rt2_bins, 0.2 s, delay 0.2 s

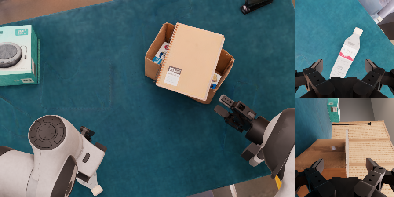R 400 -300 147, 76 65 -2, 2 1 100, 85. L 325 110 177, 1 -2 -100, -76 65 -2, 85. Camera 118 -33 1252, 29 -6 -95, -21 -98 0

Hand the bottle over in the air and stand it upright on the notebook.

0 128 128 128 128 128 128 0 132 133 119 128 129 112 0
